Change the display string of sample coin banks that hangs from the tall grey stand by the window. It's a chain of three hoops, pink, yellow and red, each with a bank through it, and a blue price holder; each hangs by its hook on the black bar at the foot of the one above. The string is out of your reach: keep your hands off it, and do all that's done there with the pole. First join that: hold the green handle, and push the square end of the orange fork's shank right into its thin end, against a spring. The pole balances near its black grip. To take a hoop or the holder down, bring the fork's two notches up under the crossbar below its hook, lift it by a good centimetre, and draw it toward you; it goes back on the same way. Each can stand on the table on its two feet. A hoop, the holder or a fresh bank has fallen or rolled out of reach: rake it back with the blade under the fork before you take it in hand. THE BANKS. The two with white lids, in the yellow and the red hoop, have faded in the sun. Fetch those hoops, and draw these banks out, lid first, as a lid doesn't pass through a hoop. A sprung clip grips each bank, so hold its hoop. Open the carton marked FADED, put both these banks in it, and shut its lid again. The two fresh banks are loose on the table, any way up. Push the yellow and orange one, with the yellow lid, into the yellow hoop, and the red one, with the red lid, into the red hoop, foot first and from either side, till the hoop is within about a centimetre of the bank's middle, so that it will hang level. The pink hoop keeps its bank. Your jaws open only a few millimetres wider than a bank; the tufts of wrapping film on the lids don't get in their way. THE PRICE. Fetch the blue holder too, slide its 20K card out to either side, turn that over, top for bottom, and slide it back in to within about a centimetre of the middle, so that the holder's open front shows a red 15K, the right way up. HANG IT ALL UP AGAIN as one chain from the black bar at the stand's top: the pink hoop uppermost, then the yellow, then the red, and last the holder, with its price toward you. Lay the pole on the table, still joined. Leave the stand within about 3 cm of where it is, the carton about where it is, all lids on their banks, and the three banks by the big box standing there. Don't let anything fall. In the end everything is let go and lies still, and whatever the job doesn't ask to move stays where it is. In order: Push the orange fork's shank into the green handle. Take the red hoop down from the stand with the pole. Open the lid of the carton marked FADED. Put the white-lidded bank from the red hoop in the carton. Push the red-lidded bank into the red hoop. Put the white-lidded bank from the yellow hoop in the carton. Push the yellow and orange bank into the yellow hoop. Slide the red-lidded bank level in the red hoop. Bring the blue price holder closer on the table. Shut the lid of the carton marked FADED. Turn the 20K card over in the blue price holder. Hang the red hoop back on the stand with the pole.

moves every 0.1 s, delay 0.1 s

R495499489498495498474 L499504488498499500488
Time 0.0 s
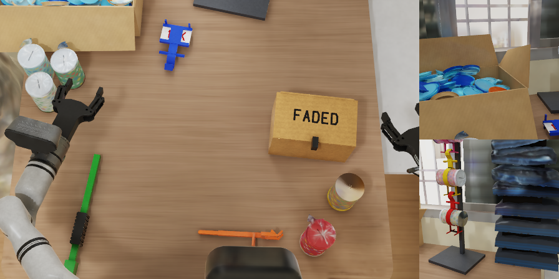C571 R590767356472528592596500529058e584757237 L433794383527526593596501471060e442758263

R490498478496489496474 L499508475497499501488
R490499474496488495484 L499513466496499501492
R491500476496489495500e529486484 L499514464495499500500
R490500477496489495500e529485486 L499513463495498500500e504504466
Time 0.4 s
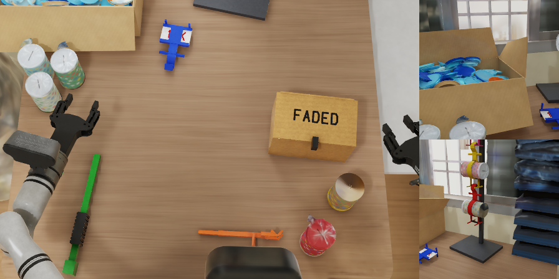C571 R585767347460535585590497544037e591754234 L432798370526531591596501472051e444759255

R496500484497493497500 L500510475496499500500e499501472
R494501486497492497500 L495509474496498500500
R490502483497490496500 L494508469496498501500
R489501481496489495500 L498513463495498501500
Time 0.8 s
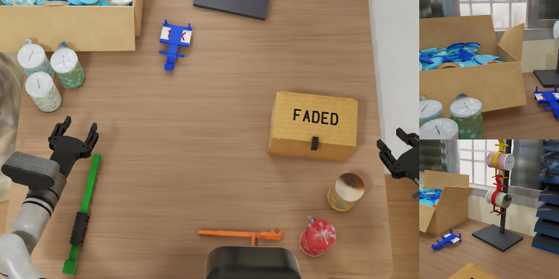C571 R582767342453540578584495554037e598750232 L431801360524536590597501474051e445760246

R493501487497492497500 L500510475497499500500e498497475
R492501490498492496500 L500509476497499500500e495495473
R488502488497490495500 L493510469496498501500
R485502486497488495500 L491512463495497502500
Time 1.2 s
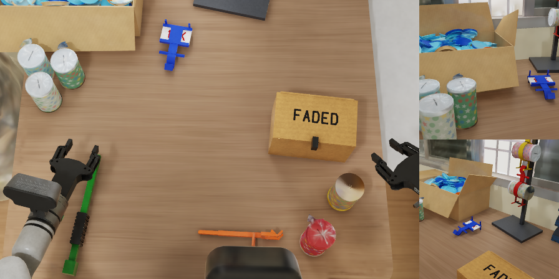C571 R578768336446546570576493564037e603747232 L430805349522541589597500476051e446758236

R490502491498492497500 L499508475497499500500
R490502494498493497500 L500508475497499500500e497492476
R486503494497490495500 L499509470496499500500e496489470
R483503493497488494500 L491512462495497502500
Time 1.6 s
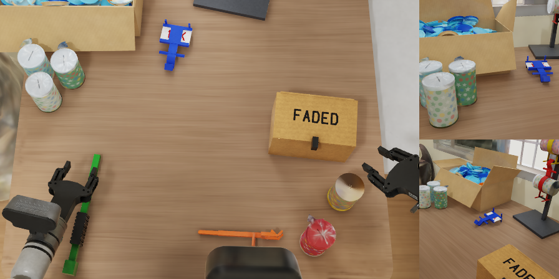C571 R572769333439553560566491575037e608745236 L430809336520546587597500478051e447756226

R489502496498492496500 L493508475497498501500
R489502498497493496500 L500507476497499500500e498490480
R485501499497491495500 L500508470496499500500e497486475
R482499500497489494500 L493512462495497501500
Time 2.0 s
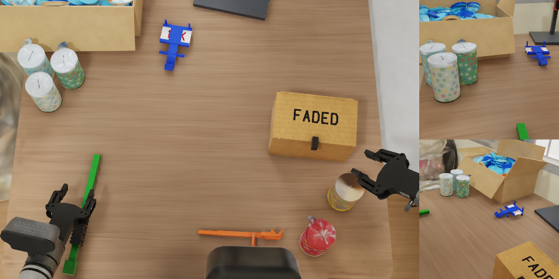C571 R567769332436558551557491581037e611742241 L430811326519549585598499479051e448752219

R488500500498493495500 L494508475497498501500
R487498502499493495500 L499507476497499500500e498488483
R482496503497491494500 L499508470496499501500e497484479
R478493505497489493500 L493511461494498502500
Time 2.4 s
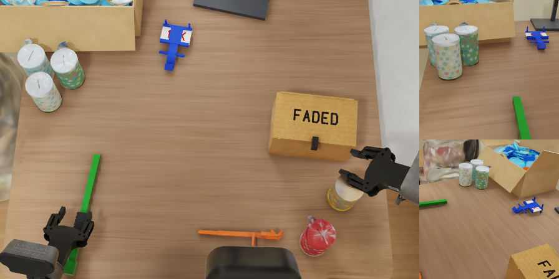C571 R561768332435564541547491588037e615739250 L428815315516554583598500481051e448748212

R486496504499492494500 L495507475496498501500
R481494504498492493500 L499506480
R472491504496490491500 L500506478498499500500e498488487
R473489505499489492500 L499507479497498500500e495487487
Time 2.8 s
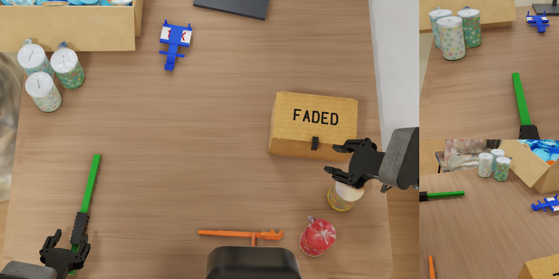C571 R550765334437572529533491594037e616733266 L427818304514558580599500483051e449744206

R475498499498491491500 L497503489
R471507493496491489500 L497500497
R470506493497491490500
R476514491498493493500
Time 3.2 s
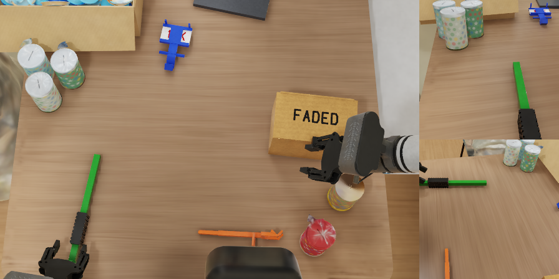C571 R540768332445581518521492597037e613730280 L426819302513559580599500484051e448741204

R479523487498495494500 Le491495496
R480527484497496494500 Le489494496
R485517490499497496500 L498500499
R487519491499497497500
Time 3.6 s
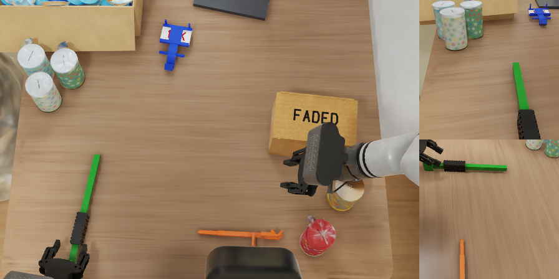C571 R534776327450586513516494599037e608731284 L426819302513559580599501483051e446740203

R487526488499498496500
R485530484498497496500
R489520489499498498500
R491521490498499498500 Le491495497
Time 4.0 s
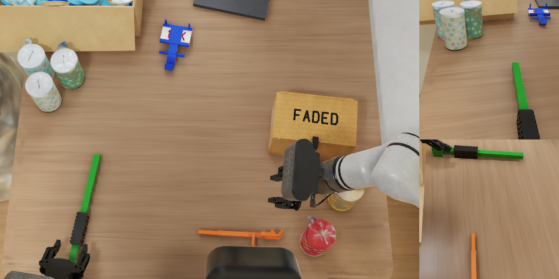C571 R529786322454588510512495599037e604736284 L427819302513559580599500483051e446740203

R491528488498499497500 Le491495497
R489532484498499496500 L498500499
R492522489
R492522489499499499500
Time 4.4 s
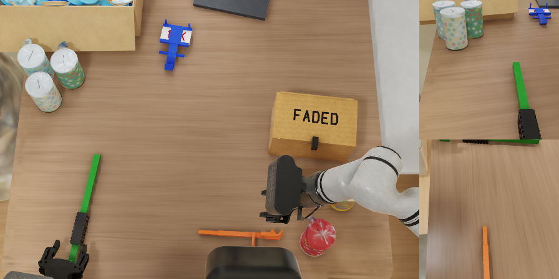C571 R525798317458590507510497599037e600741282 L426819302513559580599500483051e444739202

R492526489499499498500
R492526487498499497500
R492520491
R495514493
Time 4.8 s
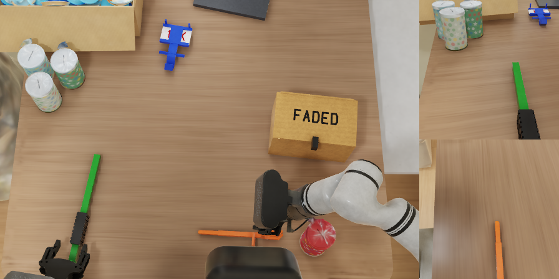C571 R523806313461592505509498600037e597744280 L427819302513559580599500483051e444739202

R496511494499500499500 Le494497499
R497510495 Le494497499
R496509496499499499500
R497508497
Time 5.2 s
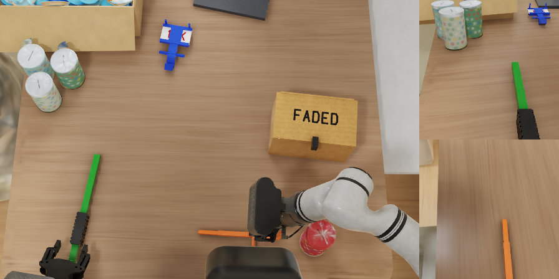C571 R521810311462592504509500600037e595746278 L426819302513559580599500483051e443738202

R498507497
R497507497
R498508496499500499500
R498506497
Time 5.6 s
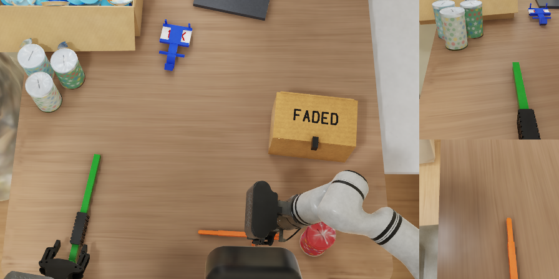C571 R520813310462593503508500600037e594747278 L427819302513559580599500483051e443738202

R499503499
hold
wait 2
R494511499 L500507509
R489520499 L501513517
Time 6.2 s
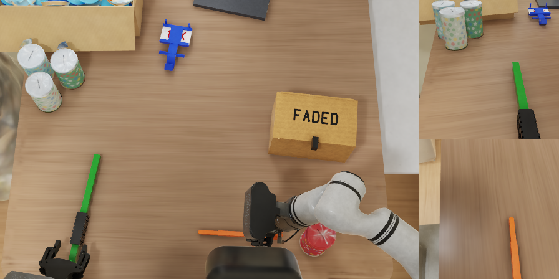C571 R520815310463593503508500600037e593747277 L426820303513559580599500483051e442739203

R490515498 L502510515
R492512499 L503508513
R493514500 L502509512
R494514499e498499503 L503509512
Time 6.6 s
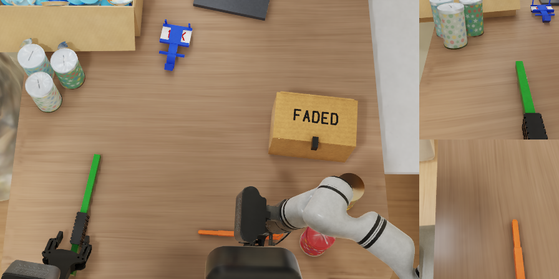C571 R516822309463593503508500600037e590749277 L427824309513559580599501483051e440742207

R494510499e500498504 L502507509
R497508501 L502506507e493503506
R497507501 L501505507e493502505
R496506500 L499504506
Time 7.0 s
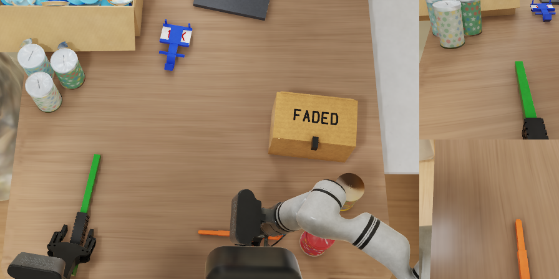C571 R515826309463593503509500600037e589749277 L428826312514559580599500483051e439744210

R496506500 L499504505
R497507501e501497506 L501505505
R497505500e502495507 L501504505
R499502501500500500464 L500502503500500500460
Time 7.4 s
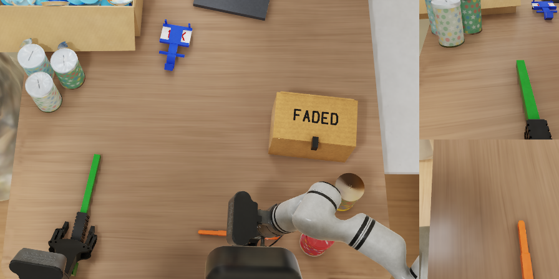C571 R513828309462593503508500600031e589749278 L428828314514559580599500483045e438745211

R500500501500500500464 L500501501500500500460
R501500500500500500477 L499500500500500500462
R500500500500500500492 L499500500500500500478
R500500500500500500492 L499500500500500500478
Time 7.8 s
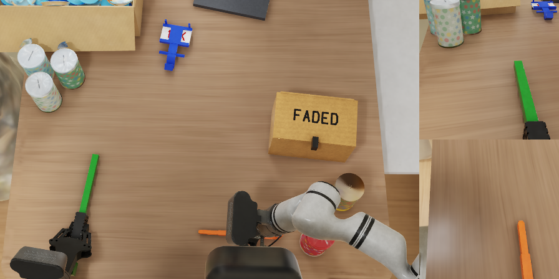C571 R513829309463593503508500600010e589748279 L428828315514559580599500483023e437745211

R500500500500500500492 L499500500500500500478
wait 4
R500490500 L500493500
R500481500 L500485500
R500471504502499501492 L501476499499501500490
R502466506503498502492 L501472498498502499490
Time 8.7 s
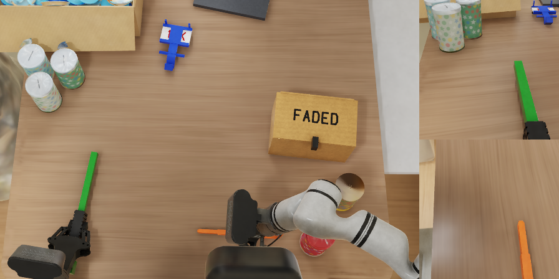C571 R513822309462592503508500600010e591747280 L429822315514559580599498483023e434742209

R501477515507494505492 L501474497497504499490
R501493521510490508492 L503479495496505498490
R498501522511491510492 L507484494494508496490
R494501521511492510492 L509488495493509495490
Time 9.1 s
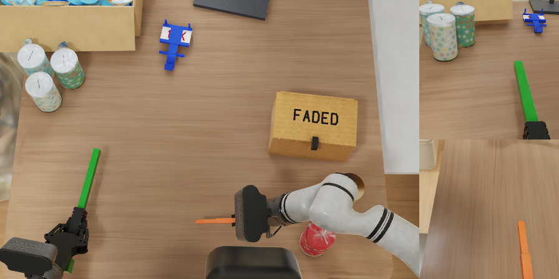C571 R511816318450586511494484599010e596745279 L431813313524563574597490477023e420731209

R490501520511491510492 L512488495491511494490
R490501519511490510492 L515486494490513491490
R491500520511491510492 L514485495490514491490
R492498520510491510492 L513485495489512491490
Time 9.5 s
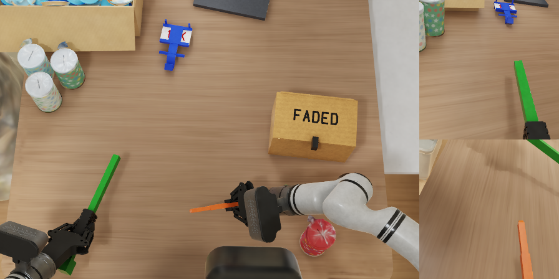C571 R507816325438577515483468593010e598745277 L436808311541568561591476465023e408724216

R494496522510491511492 L515484495489512491490
R496494525511492511492 L514484495490512491490
R498492526510492511492 L515484495490512490490
R498491524510491511492 L516484495489512490490
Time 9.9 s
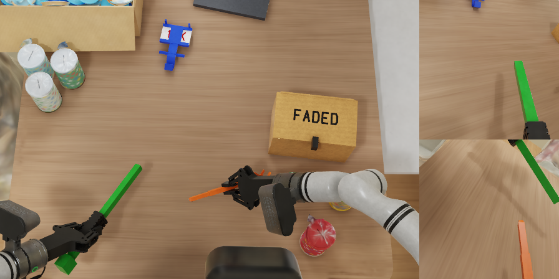C571 R507814335426565517475449582010e596745278 L442803308559569541580458456023e399719228

R499490525509491511492 L516484495489513490490
R499490522508491511492 L516483495490513490490
R498489518507493509492 L517483496490512489490
R497491512505494507492 L518483495490512489490
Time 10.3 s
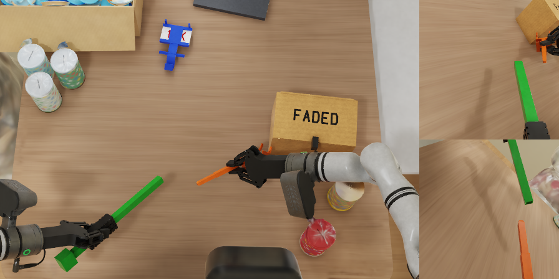C571 R509812345416552516473435571010e589745284 L448797305574565519565441452023e396719243

R497494507503496504492 L515486497492509491490
R497495507502498502492 L513488498494507493490
R496496502 L508494498496504496490
R494496498 L505497500
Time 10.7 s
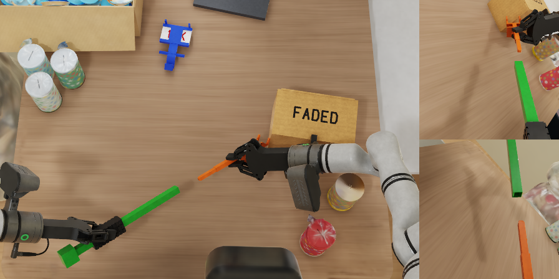C571 R508810347414549514472432568010e585743289 L452793304580559505554431452023e396720253

R493498494 L503499500
R495501493 L502499499
R494500494 L502499499
R494500494 L502499499
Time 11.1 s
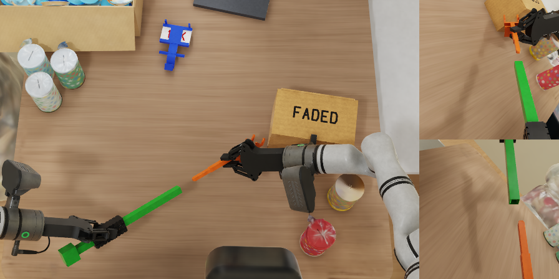C571 R505808345414548514473431567010e586744287 L452793304580559505554431452023e396720254

R497501495 L502499499
R497501496
R496500495
R494500494
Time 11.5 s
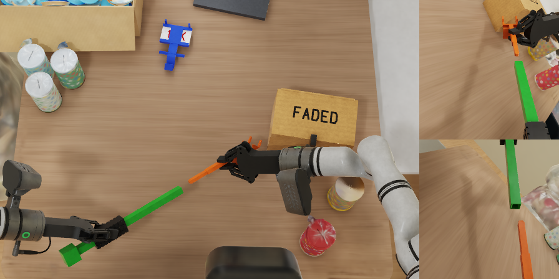C571 R503808343414548514473431567010e587745285 L452792304581559505553430452023e396721254

R497501496
R500502498
hold
hold
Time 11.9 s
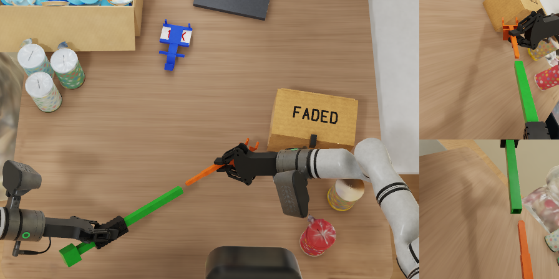C571 R502808343414548514473431567010e587746284 L452792304581559505553430452023e396721254

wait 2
R497501496499500500492
R494500493
R492500493
R494500494499500500492
R494499495
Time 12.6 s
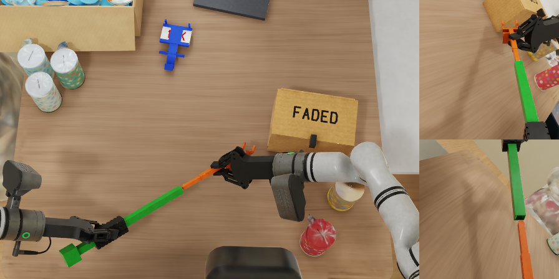C571 R500808340414548513473432568010e587747282 L452792304581559505553430452023e396721254

R494499495
R493498494
R491498493
R489497492
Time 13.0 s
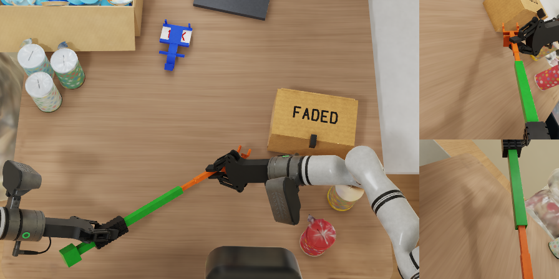C571 R496807338414548513473432569010e588748281 L452792304581559505553430452023e396721254

R489497492
R494499495e504498501
R495499496e504497502
R495498497
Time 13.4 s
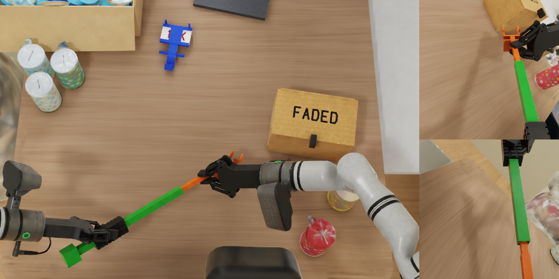C571 R493806336414549513473433569010e588748280 L452793304581559505554430452023e396721254

R494498497
R495498496
R494497495
R492496494
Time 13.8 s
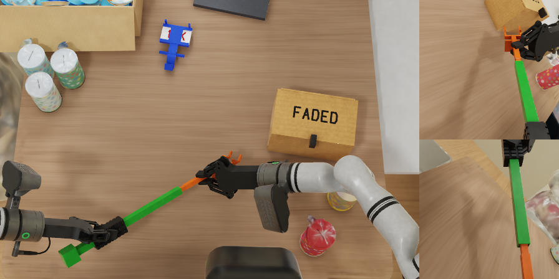C571 R493806335414549514473433569010e589748279 L452793304580559505554431452023e396720254

R490495492
R491495493 L502499501
R492495493500498502492 L502498501
R492495494499498502492 L503498501
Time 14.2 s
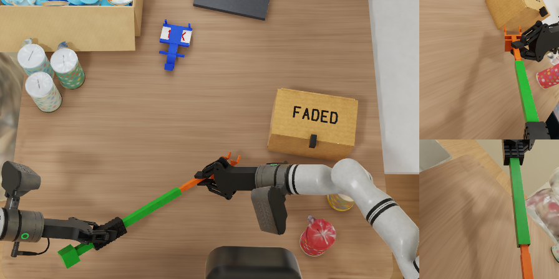C571 R492806335415550515473432568010e589748279 L451793304580560505554431452023e396720254

R493495494e501498504 L503498501
R497497497 L501500501
R498498499
R498498499
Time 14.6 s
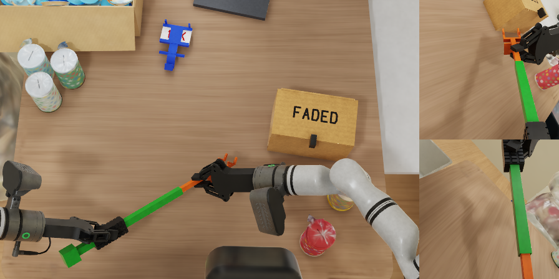C571 R491806334414549514473433569010e589748280 L452793304581559505554430452023e396721254

R498498498
R498499498
R498499498
R498499499
R499499499
R499499498
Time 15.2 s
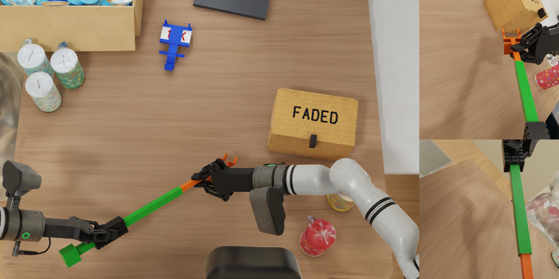C571 R490806334414549514473433569010e589748280 L452793304581559505554430452023e396721254

R499499498
R499499498
R499499498500500501522
R499499498500500501522
R499500499500500500518
R505504504 L498502499
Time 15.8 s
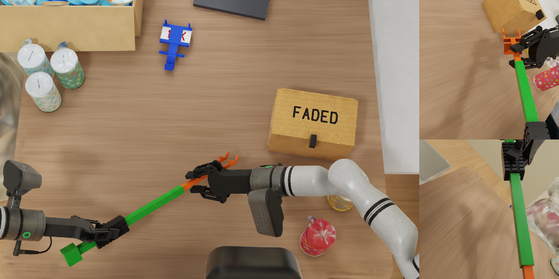C571 R489804332413547512473432569030e589748280 L453792304581558505553430452023e396721254

R504503504 L498501499
R502501503
R502501502
R511495500
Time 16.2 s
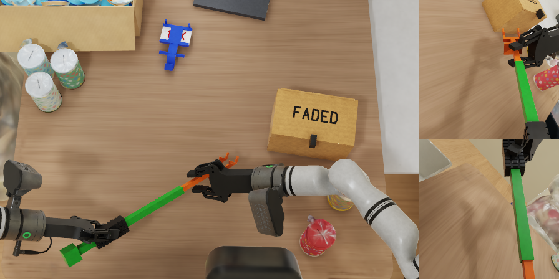C571 R490805333413548513473432569030e591747279 L453792304581558505553430452023e396721254

R520489499
R528485499499503502500
R531482500498507504500
R526485503496513507516 L503502506503498499490
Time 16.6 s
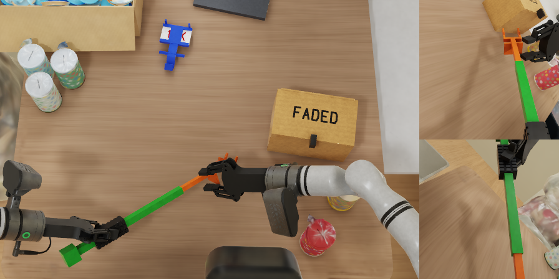C571 R500798333412544518480432571033e597747272 L452793305581559506554431452023e396722253

R518489507496516509516 L507503513506497498490
R514490508496516510510 L514506522510494496490
R512488507496516510500 L519507529513492495490
R508492504497510507500 L514505519509494496490
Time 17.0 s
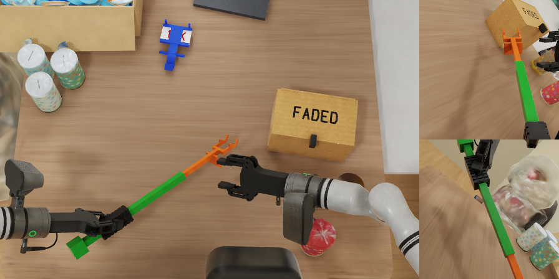C571 R506794336413535535504435576046e600750261 L457795313582554520555436447023e398726251

R508493504496510507500 L513504520509493496490
R511489507496513509500 L514506529512491496490
R508493504497510507500 L513505521509493497490
R510493505497510508500 L511506522509492497490
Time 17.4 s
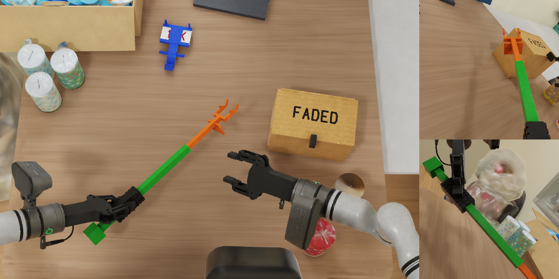C571 R509791337415529545519439577046e599752252 L461797321581547533558440444023e402733247

R512488506496512510500 L510508530512489498490
R509492504496509507500 L509506521507492498490
R510493505496509508500 L508506520508492499490
R514490507495513511500 L506509530512488501490
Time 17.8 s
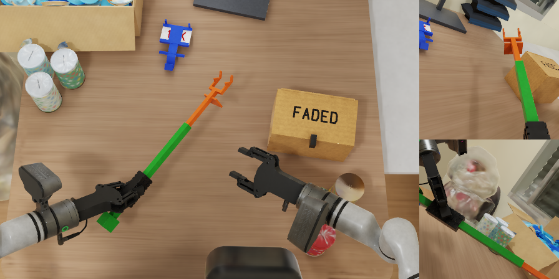C571 R513788339419522555536445575046e596753244 L463799331577541549564448443023e409740244

R517488507494515513500 L509512532512486502490
R518488507493514513500 L510511531511486503490
R521489509493514513500 L510508531511486505490
R523489510493515512500 L511507530511486506490
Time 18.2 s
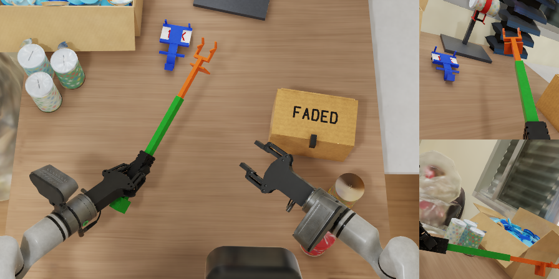C571 R522783343430513570562462569046e591754235 L465805346560535572580465451023e422750239

R525491511491515511500 L514501529511486506490
R526492511490514510500e507494489 L516496528510486507490
R529496515489514506500e521491498 L518490523509489506490
R531500519488514503500 L518488519507491505490
